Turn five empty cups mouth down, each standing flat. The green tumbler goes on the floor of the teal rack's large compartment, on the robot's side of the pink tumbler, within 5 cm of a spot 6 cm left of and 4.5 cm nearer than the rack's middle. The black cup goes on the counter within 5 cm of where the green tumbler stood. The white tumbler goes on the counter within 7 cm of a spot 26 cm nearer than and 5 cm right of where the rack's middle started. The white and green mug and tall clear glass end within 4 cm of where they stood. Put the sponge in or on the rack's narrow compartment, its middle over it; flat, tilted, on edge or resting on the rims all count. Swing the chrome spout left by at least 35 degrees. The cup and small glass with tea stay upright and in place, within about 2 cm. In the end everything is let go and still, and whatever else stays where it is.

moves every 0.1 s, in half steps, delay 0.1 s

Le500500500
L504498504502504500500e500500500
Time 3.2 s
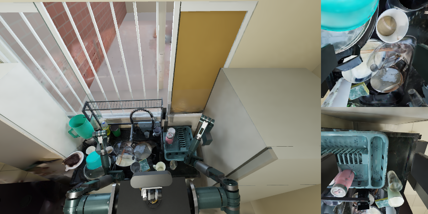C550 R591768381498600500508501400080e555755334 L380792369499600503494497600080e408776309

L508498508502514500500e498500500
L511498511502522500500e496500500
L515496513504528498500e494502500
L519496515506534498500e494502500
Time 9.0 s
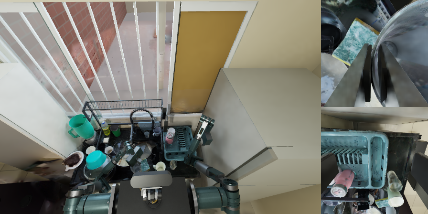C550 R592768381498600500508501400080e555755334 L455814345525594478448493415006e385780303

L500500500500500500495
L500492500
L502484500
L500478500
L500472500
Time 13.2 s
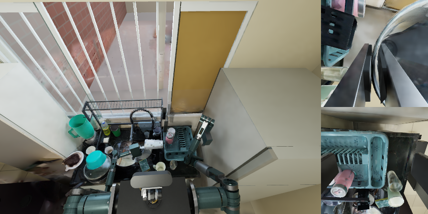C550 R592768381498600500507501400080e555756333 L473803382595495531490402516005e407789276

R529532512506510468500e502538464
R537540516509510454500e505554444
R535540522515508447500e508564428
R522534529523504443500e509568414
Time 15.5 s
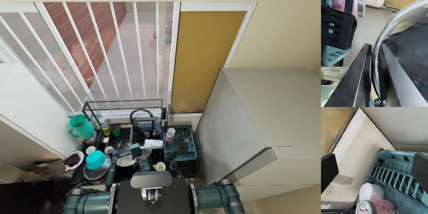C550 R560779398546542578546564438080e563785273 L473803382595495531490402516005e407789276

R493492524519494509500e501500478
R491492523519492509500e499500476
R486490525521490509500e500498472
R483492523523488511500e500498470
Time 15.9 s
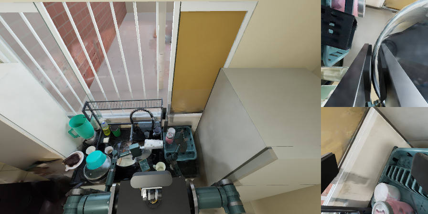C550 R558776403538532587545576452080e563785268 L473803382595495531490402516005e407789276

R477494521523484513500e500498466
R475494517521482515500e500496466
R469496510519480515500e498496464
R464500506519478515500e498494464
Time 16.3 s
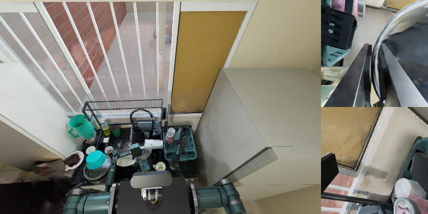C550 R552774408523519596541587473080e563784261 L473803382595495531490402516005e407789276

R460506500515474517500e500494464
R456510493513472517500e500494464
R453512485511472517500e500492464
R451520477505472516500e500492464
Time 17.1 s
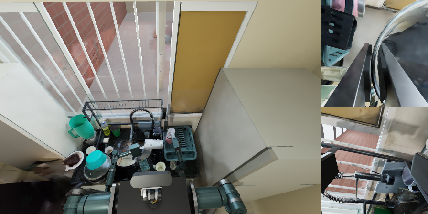C550 R529779401476504597520598501080e563781246 L473803382595495531490402516005e407789276

R459534455493474512500e500490472
R465532456491476511500e499490476
R469530456491478511500e499492478
R474526462493482510500e501492482
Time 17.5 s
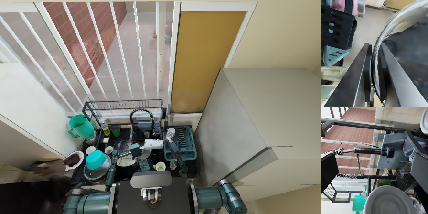C550 R519785391456505590510599499080e563779241 L473803382595495531490402516005e407789276

R478520469494486506500e501494486
R485514477494490504500e501496490
R493508486496494502500e500498494
R500504496e500498496
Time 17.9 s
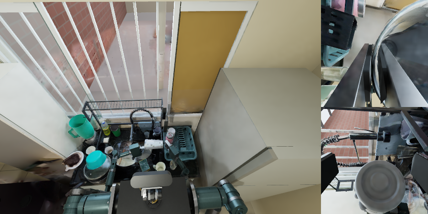C550 R515789385447507584506600495080e563778238 L473803382595495531490402516005e407789276

hold
hold
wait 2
L506496498e504500496
L518488493e511500491
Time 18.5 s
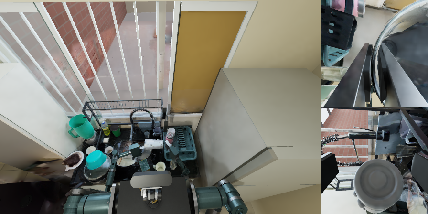C550 R515789385447507584506600495080e563778238 L473803382595495531490402516005e407789276

L521488491e513500491
L510494497e506500496
hold
hold
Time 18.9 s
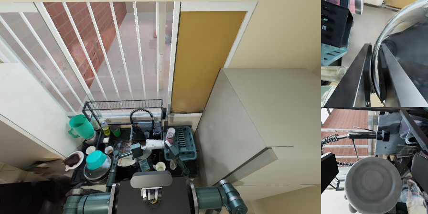C550 R515789385447507584506600495080e563778238 L476801381595495530490402516005e409789275

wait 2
R496500500 L504500500
R492500500 L508500502
R486500499e540514504 L514500503e468504502
R482500499e552520509 L518500501e458506501
R478502497 L518504495
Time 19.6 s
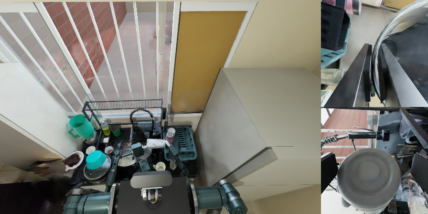C550 R513789385447508584505600494081e566779239 L479801382595495531489402516005e406789276

R478502499 L522500497
R486500499e535514512 L514498501e474502504
R494498500e551518515 L506498500e460502506
R494500498502498500460 L500504498
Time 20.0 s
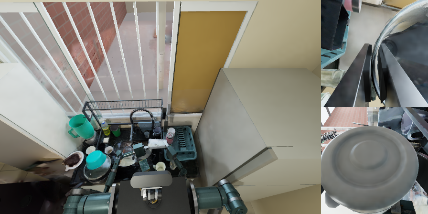C550 R510789385447507584505600495081e571781240 L482801382595495531489402516005e402789276

R498500500502500500460
R498502500500500498460
R498500500500500500460
R500500500500500500460
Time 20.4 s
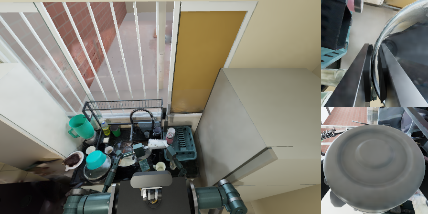C550 R509790384447507584506600495074e574782241 L482802382595495531490402516005e400790276

L500500500500500500530
L500500500500500500530
L500500500500500500513
hold
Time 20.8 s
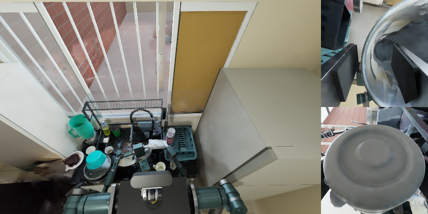C550 R510790384447508584507600495074e574782241 L482801382595495531490402516034e400790276

hold
hold
R510500501 L492500500
R518498501 L482500499
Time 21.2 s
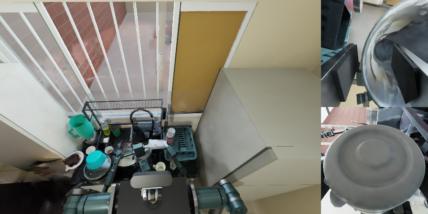C550 R510790384447508584507600495074e575783241 L482801382595495531489402516034e399790276

R520498501 L480502499
R518500501e536508506 L482502501e464500502
R516500499e538508506 L484502501e462500504
R512500499 L486504497
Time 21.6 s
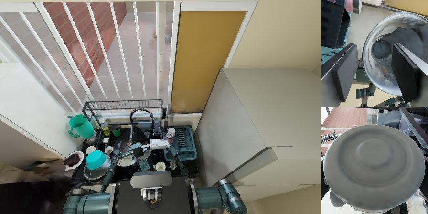C550 R514790385447508584507600495074e579783241 L478801382595494531489402516034e396790276

R508500500 L490502499
R508490500 L492490502500500500540
R508478500 L492478500500500500540
R508472500 L492476500500500500523e476500497
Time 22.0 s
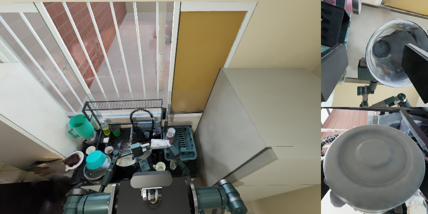C550 R515788384447508584506600495074e582784242 L476799382595494531489402516065e393790276

R510474501e496498496 L492476500500500500505e476498499
R506486500e502500498 L494490498
hold
hold
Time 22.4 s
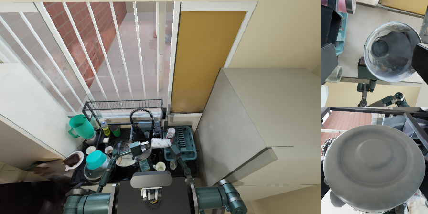C550 R517784385447508584507600495074e581784241 L475795382595494530489402516079e390789276

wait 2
R502500502e502500500
R506496504502504498490e502500500
R511490511506508496490e500500502
R515484515508512494490e498500504
R521482519508514492490e498502506
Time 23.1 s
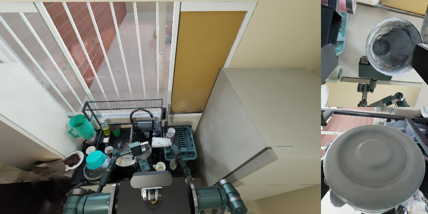C550 R519783386451506587509600498074e581784241 L475795382595494530489402516079e390789276

R525478522511516491490e498502506
R531476524511522489490e496502508
R535476522509524489490e496502508
R541476520509526487490e496502508
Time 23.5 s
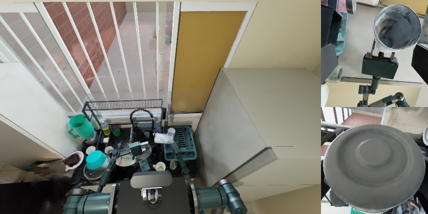C550 R526778391465503594517599503074e580784243 L475795382595494530489402516079e390789276

R547478519507528482490e499502510
R547480513505528480490e497502512
R552484507503530480490e495502510
R556490503499532480490e493502512
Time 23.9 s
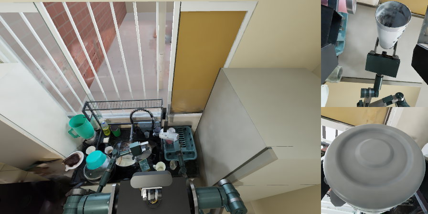C550 R537774395487501599531595503074e579785245 L475795382595494530489402516079e390789276

R556494497493534478490e493502514
R555500489489534477490e493502514
R553506481487532477490e495502512
R554510475483530477490e495502512
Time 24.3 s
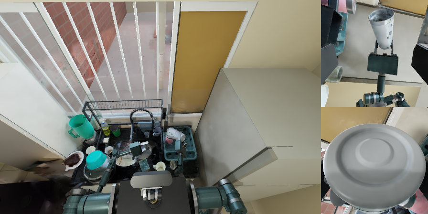C550 R551774393515507599547587486074e578785247 L475795382595494530489402516079e390789276

R550516467479528477490e495502512
R546520461475526476490e495502512
R543524454471526476490e495502514
R537524448469524478490e493502516
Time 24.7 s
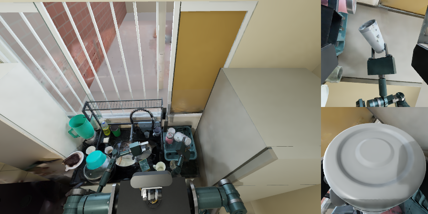C550 R563778385539519590556572460074e577785249 L475795382595494530489402516079e390789276

R531524444467520480490e495502514
R526526439465518482490e495502512
R522526437463516482490e493502512
R516522439465512484490e495502512
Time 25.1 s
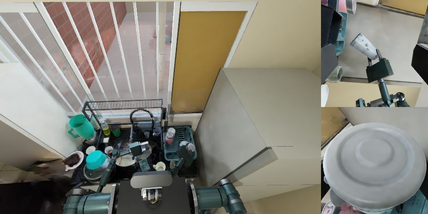C550 R570785372557534575557548434074e576786252 L475795382595494530489402516079e390789276

R514520439467510486490e497502510
R512518441467510488490e495502510
R507516442469508490490e495502512
R503512448471504490490e498500508
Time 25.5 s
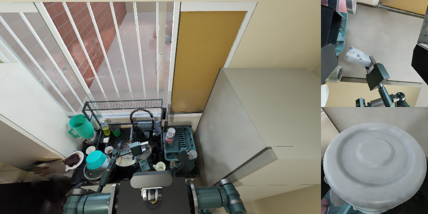C550 R573789358567546558555522419074e575786254 L475795382595494530489402516079e390789276

R503510454474504492490e498500508
R502508460478504495490e498500506
R502504470482502495490e498500504
R499502480488500495490e500500504
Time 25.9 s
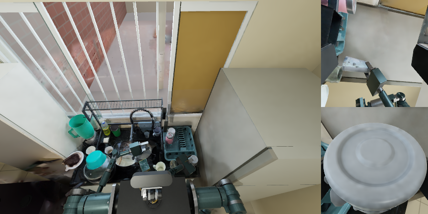C550 R574792347572552546553503415074e575786255 L475795382595494530489402516079e390789276

R499502488494500498490e502500502
R500500496e500500500
hold
hold
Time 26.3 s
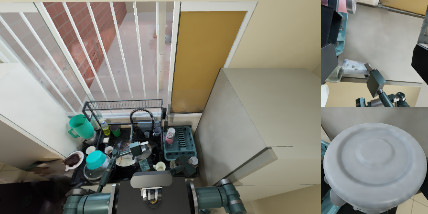C550 R574792345572553544553499415074e575786256 L475795382595494530489402516079e390789276

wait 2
R494534506e504500498
R483600513e512502493
R486612507e512502493
R498552500e506500496
R502508498
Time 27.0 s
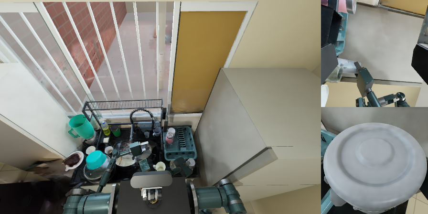C550 R571808347572553544553499415074e576786255 L475795382595494530489402516079e390789276

hold
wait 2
R500512500
R500524500
R500516500
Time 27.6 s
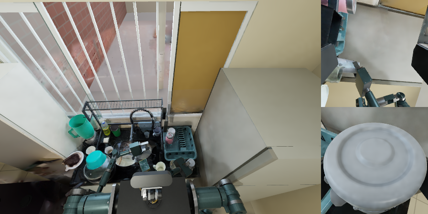C550 R571810347572553544553499415074e577786255 L475795382595494530489402516079e390789276

R500508500
R500510500e515506515
R500508500e517506517
hold
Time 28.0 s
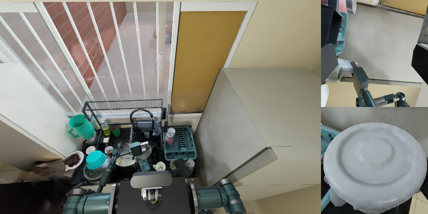C550 R571813347572553544553499415074e578787256 L475795382595494530489402516079e390789276

R500500500500500500514
R500500500500500500507
hold
hold
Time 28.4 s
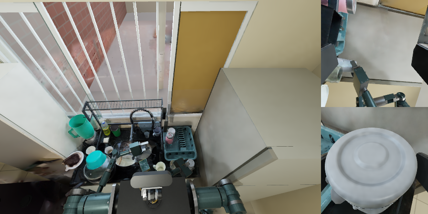C550 R572813347572553544553499415083e579787256 L475795382595494530489402516079e390789276

hold
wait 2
R500488500
R500476500
R500474500
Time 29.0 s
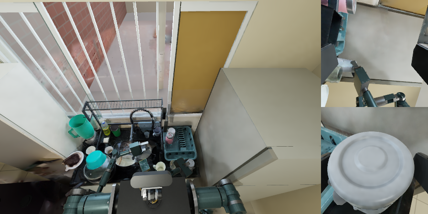C550 R572812347572553544553499415082e579787257 L475795382595494530489402516079e390789276

R500474500
R500482500e509504517
R498482500e511504521
R500474502
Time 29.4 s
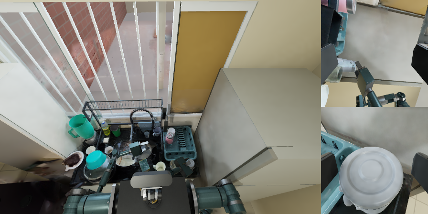C550 R572806347573553544552499415082e579787259 L475795382595494530489402516079e390789276

R500474502
R500474500
R498482500
R498494502e505502512
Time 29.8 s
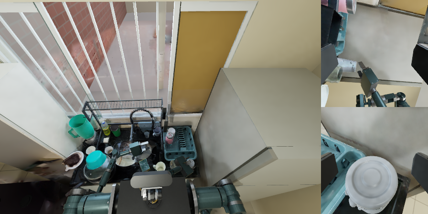C550 R572801347572553544553499415082e579788260 L475795382595494530489402516079e390789276

Re507502510
hold
hold
hold
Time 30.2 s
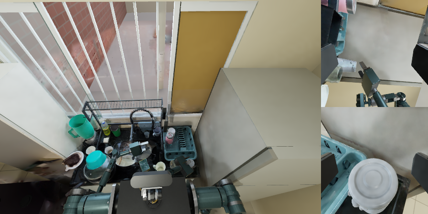C550 R572800347573552545553499415082e579788262 L475795382595494530489402516079e390789276

L510502497504502504500e502500502
L537506486513508511500e505498512
L570512470529518522500e509496525
L597518456542526531500e514494537
L612522445554534535500e517492545
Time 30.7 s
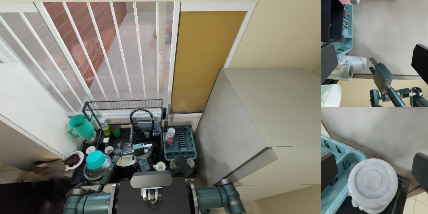C550 R572800347573552545553499415082e579788262 L485798377598503521503400501079e391789280

L616526435564540538500e521488551
L612528433574542538500e523486553
L604530432580546537500e525484556
L592528435582550535500e527480556
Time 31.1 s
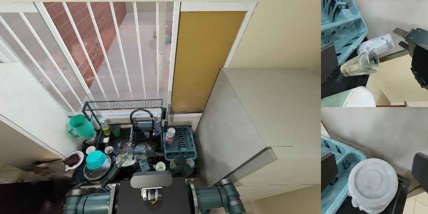C550 R572800347573552545553499415082e580788262 L509805363596528499523419446079e395787290

L578524443582550533500e529480554
L565520452579548527500e525480548
L552516463571544522500e524480541
L538512472559538518500e520482533
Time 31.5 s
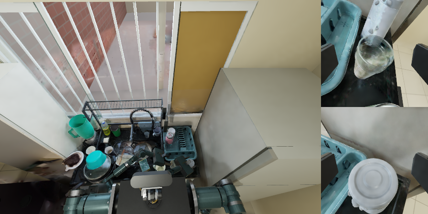C550 R572800347573552545553499415082e580788262 L525811351584554491508472404079e401783301

L527504482543528513500e515486523
L515502491526516508500e509492513
L506500496510506503500e502498504
hold
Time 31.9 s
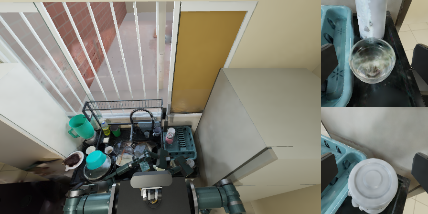C550 R572800347573552545553499415082e580788262 L530813348577563493491499400079e404780305

hold
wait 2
L506506502
L512514505
L512520503
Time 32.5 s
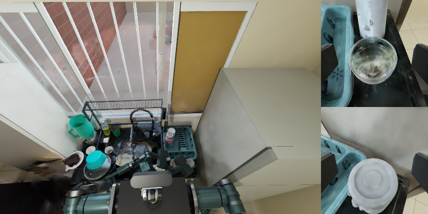C550 R572800347573552545553499415082e580788262 L531814348577563493491500400079e405780305

L510524501e523508479
L508526500e524510475
L510524499
L508524498
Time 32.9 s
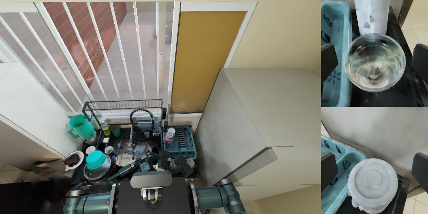C550 R572800347573552545553499415082e580788262 L533819349577563493491500400079e408781303

L506522498
L506520498
L506518498
L504512498
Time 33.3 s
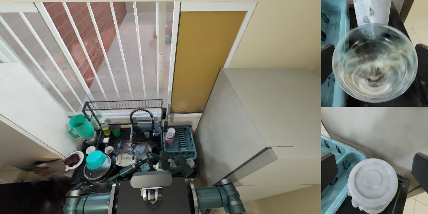C550 R572800347573552545553499415082e580788262 L535823348577564493491500400079e410781302

L502508500
L502508500e509504490
L502504500500500500460e509504490
L502500498498500500460
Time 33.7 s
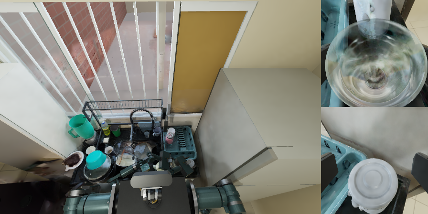C550 R572800347573552545553499415082e580788262 L535825349577563493491500400074e411781301

L500500500500500500460
L500500502500500500460
L500500500500500500460
L500492500
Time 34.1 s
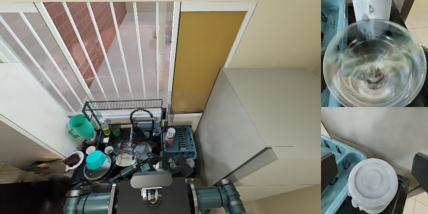C550 R572800347573552545553499415082e580788262 L536825348577563493491500400070e412781301

L500484498
L496482492
L493482486
L493482482
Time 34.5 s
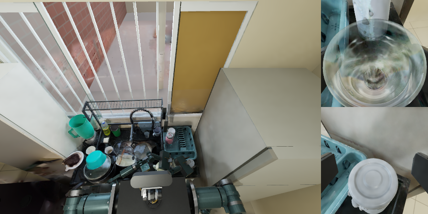C550 R572800347573552545553499415082e580788262 L535822348577563493491500400070e411782300

L495486486
L496494492
hold
hold
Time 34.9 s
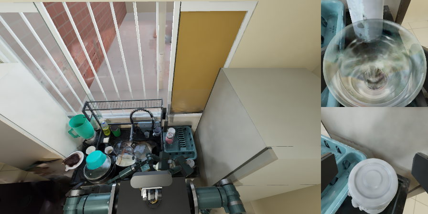C550 R572800347573552545553499415082e580788262 L534820345577563493491500400070e409783299

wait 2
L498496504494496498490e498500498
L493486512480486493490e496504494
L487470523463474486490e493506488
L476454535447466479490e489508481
